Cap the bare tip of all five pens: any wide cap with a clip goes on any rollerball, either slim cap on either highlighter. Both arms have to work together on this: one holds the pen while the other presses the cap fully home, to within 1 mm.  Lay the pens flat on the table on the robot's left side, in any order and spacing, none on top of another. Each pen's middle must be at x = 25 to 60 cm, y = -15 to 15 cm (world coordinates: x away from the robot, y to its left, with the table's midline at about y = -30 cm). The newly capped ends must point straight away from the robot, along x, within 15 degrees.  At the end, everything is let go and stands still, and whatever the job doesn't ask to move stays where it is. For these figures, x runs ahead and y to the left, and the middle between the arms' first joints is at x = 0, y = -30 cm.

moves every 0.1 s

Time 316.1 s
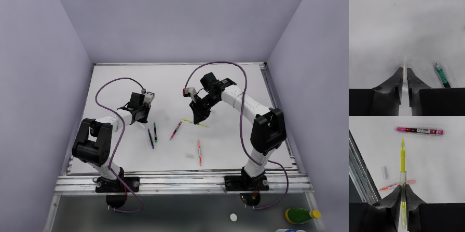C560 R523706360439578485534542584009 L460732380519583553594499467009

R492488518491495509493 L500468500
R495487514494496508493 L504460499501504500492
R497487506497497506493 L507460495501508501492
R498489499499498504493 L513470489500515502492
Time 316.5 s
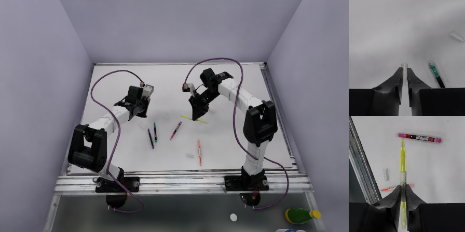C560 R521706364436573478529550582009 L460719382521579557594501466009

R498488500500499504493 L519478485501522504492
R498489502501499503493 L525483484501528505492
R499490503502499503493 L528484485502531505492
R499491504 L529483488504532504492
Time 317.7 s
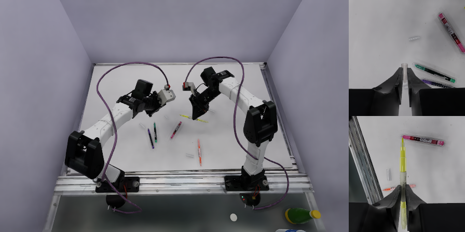C560 R521703364434571477526551582009 L481702376550575544543522413009

L532499487504534503492
L531505486503534503492
L531509486503534504492
L531510485503534504492
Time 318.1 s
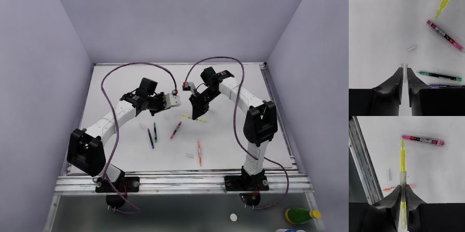C560 R521703364434571477526551582009 L488700375558574534517530406009

L530509486503532503492
L525509487501527502492
L521511488500523501492
L518511488499520501492
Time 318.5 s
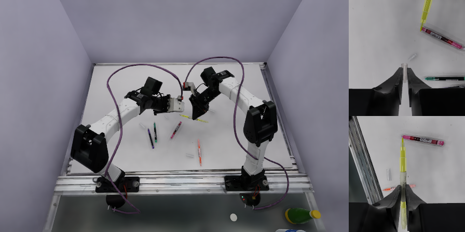C560 R521703364434571477526551582009 L493700374561574526497535406009

L518511488498518501492
L518511488498518501492
L517511488498516500492
L515511488497515500492
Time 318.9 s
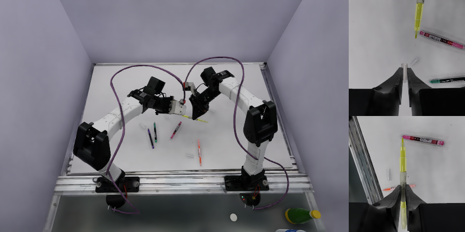C560 R521703364434571477526551582009 L496700374563575521485538409009

L514512488497514500492
L512511489496512500492
L511510489496509500492
L509510490495507499492
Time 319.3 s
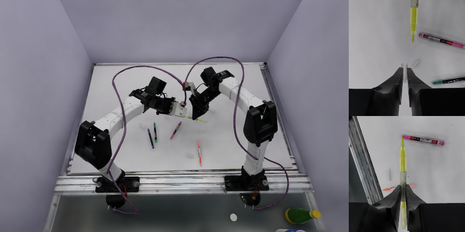C560 R521703364434571477526551582009 L498701373563575518478539411009

L508509490495506499492
L508509491494505499492
L507509491494505499492
L506508492495504499492
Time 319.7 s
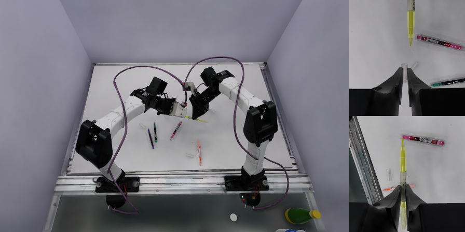C560 R521703364434571477526551582009 L499702372564576515476538411009

L504506493496503499492
L502502495
L501501497
hold
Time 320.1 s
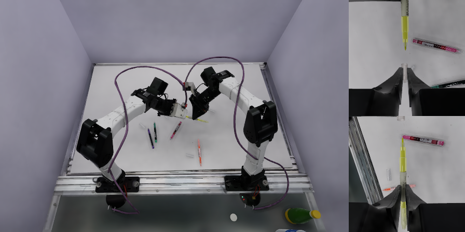C560 R521703364434571477526550582009 L500703370565575511474535410009

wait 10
L503502500501500502492
L506502499
L508502498501500503492
L507501500502499503492
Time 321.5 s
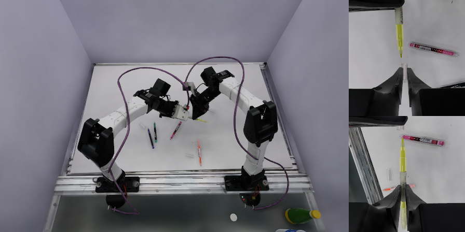C560 R521703364434571477526550582009 L502704368564576508471534411009

L506499503502498502492
L506497504502497502492
L505496506502496501492
L504494507503496501492
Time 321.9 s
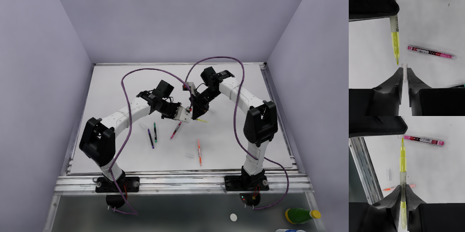C560 R521703364434571477526550582009 L504705367563577507470533411009

L501494508503496500492
L500493509503496500492
L500493509503497500492
L500493509503497500492
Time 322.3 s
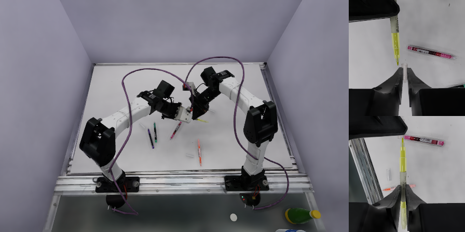C560 R521703364434571477526550582009 L504705367562578508470533411009

L501494508503497499492
L500497505
L500499503
hold
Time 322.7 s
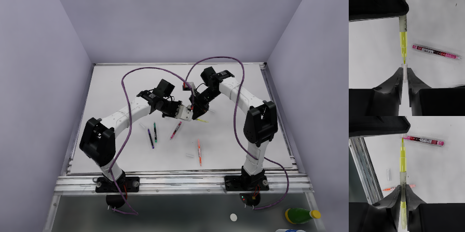C560 R521703364434571477526550582009 L505704369563577512473536411009

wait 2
L499501498
L499501498
L499501498
L499501498
L499501498
L499501498
L499501498
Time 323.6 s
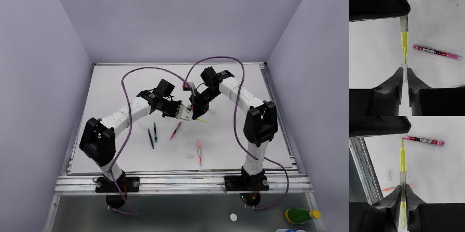C560 R521703364434571478526550582009 L505704369563577512473536411009

L499500498
L499500499
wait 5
L498498500
L496498501
L496498500
L498498499500502501492
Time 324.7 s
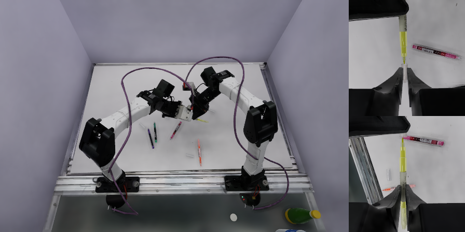C560 R521703364434571478526550582009 L505704369563577512473536411009

L498498499
L499499499
L501498499
L503497499
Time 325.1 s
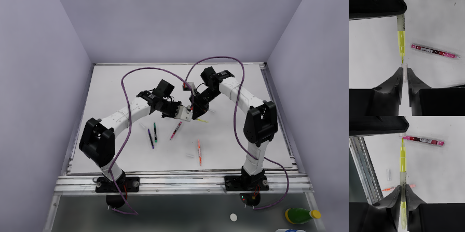C560 R521703364434571478526550582009 L504704369562577511472535411009

L503497500
L502497501
L501497502
L501497501
L501497501
L501497502
L502497502
L502498502
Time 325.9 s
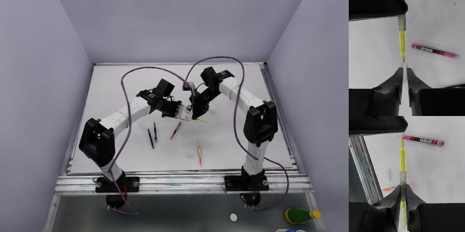C560 R521703364434571478526550582009 L504703369562577511472536411009

hold
L500503500
L500503500
L500503500
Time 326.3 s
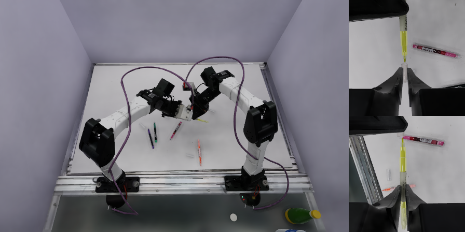C560 R521703364434571478526550582009 L504703369562577511472536411009

L500503500
L500503500
L500503500
L500502500
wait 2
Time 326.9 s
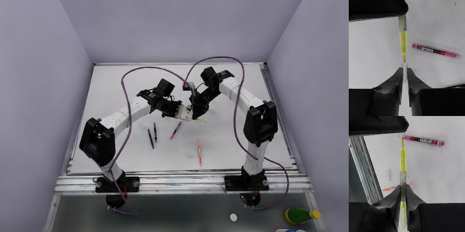C560 R521703364434571478526550582009 L504703369562578511472535411009

hold
L502501500
L504501499
L505501499
L507500498
L509499498
L511499499
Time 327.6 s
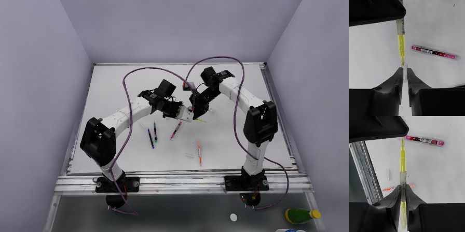C560 R521703364434571478526550582009 L506704368562578511470536411009

L512498498
L513499497
R496498503501500502493 L517496495499500497492
R491497505503499504493 L522494493498501495492
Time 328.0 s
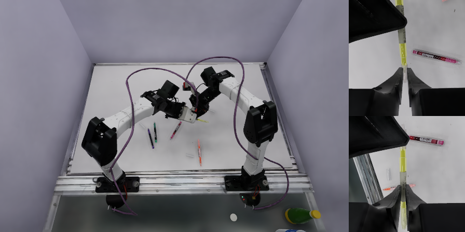C560 R521703364434572478527550582009 L509704368562578511470536412009

R486494508505499507493 L527490490498504492492
R481491511506498510493 L533486487498506489492
R479490513507498512493 L535484485499508487492
R476488515509497514493 L537482484498510486492
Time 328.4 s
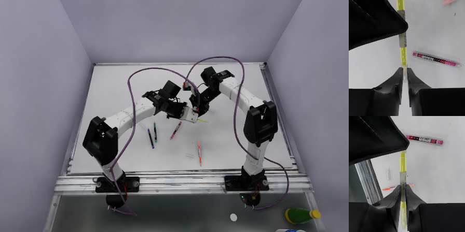C560 R521703364434572478527550582009 L510704368562578511471536411009

R474486516510497515493 L539480482499511485492
R472485517510496516493 L541478481499512484492
R470484518511496517493 L542477479498513483492
R470483517511496517493 L542477478497513483492
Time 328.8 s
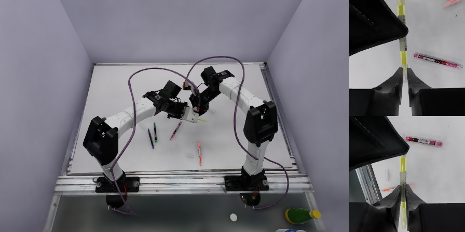C560 R521703365433572479527549583009 L511703368563577511471537412009

R468482518511496518493 L544475477497514481492
R466481519512495519493 L546474476497515480492
R465481519512495520493 L547473475497516480492
R465481519512495520493 L547473475497516480492
R465480519512495520493 L547473475497516480492
R465481519512495520493 L547473475497516480492
R465481519512495520493 L547473475497516480492
R465481519512495520493 L547473475497516480492
R465481519512495520493 L547473475497516480492
R465481519512495520493 L547473475497516480492
R465481519512495520493 L547473475497516480492
R465481519512495520493 L547473475497516480492
R465481519512495520493 L547473475497516480492
R471483516510496517493 L540477479498513483492
R476486513508497514493 L533481482498510486492
R485491508505498509493 L521488488498506491492
R494496503501499503493 L508495494498502496492
R496497502 L507496494498501497492
R498498500500500501493 L503498496498500499519
R501500499499501500493 L499500498499499500519
R501500498 L499500498499499500517
R500500498 L498500498
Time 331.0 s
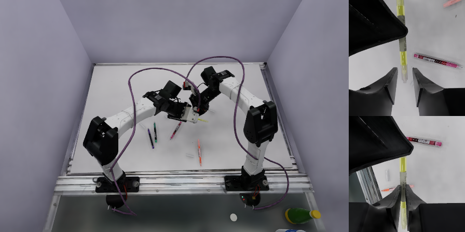C560 R521703365433572479527549583009 L511703368563577511470537412026

R505500496 L488499501
R510500494 L477499503498499501500
R508499497499503500493 L467494494498500505510
R505499499498507500493 L460488483497502509510
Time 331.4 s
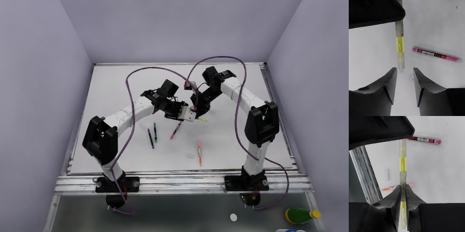C560 R522703365433572480528549582009 L506705369560579510470534411032

R500499501498507500493 L467485477498504508507
R488501507498511500493 L467482469499505511500
R478501513498515499493 L466483466499505514500
R471502517499518499493 L465486465499505516500
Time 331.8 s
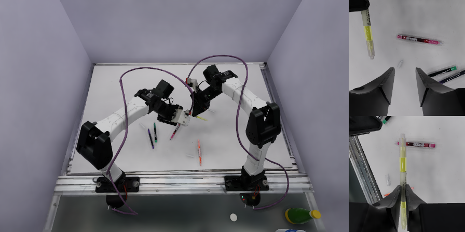C560 R521702367431571486535550580009 L498702362553584506464529411036

R466503519499519499493 L463494463499505518500
R463504520499520500493 L463501460499506518500
R464506522499521500493 L462506460499506519500
R462509526499523500493 L463513463498505518500
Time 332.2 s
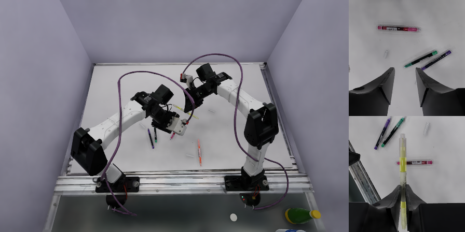C560 R510700373430571500549549572009 L490701351539592502455522414036

R459513528498524499493 L465517467498504517500
R463516526498522499493 L471516475498502513500
R462520529498522499493 L478510483499501509500
R460519532499524499493 L485504490500500506500
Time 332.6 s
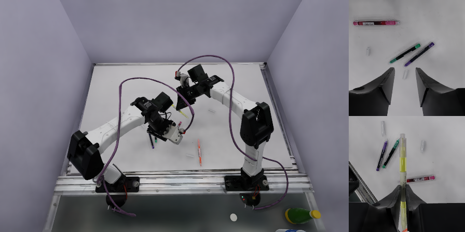C560 R502703378431572510561550562009 L484705345529596499450515414036

R463514532501522500493 L489501494500500504500
R460515533502522501493 L491501494
R459517533502523501493 L492501493
R462517532502522501493 L492501494
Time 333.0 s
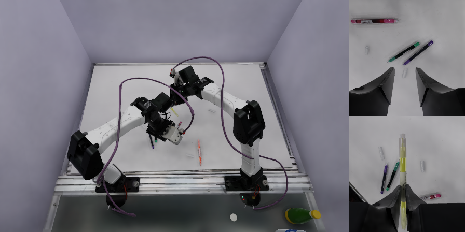C560 R492706385435573523572549549009 L483705345528596500450514414036

R461520532502523500493 L493501494
R460521532502523500493 L494501495
R463519531502522500493 L497501497
R462522531502523500493 L499501499
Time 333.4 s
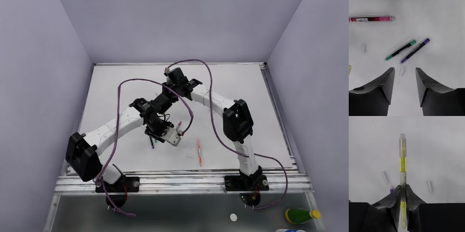C560 R480711392441573535581549533009 L481704344526597500450513414036

R464525530502524500493
R466525529502523500493
R465528529502523500493
R466529528502523500493
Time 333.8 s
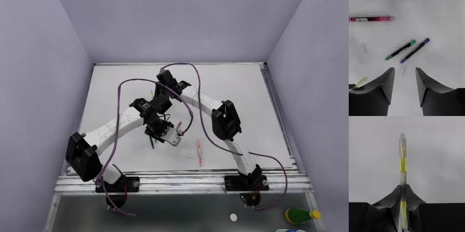C560 R471715399448572545585549520009 L481704344526597500450513414036

R473527524502521499493
R481533516500518498493
R489536511499514496493
R492534509499512497493
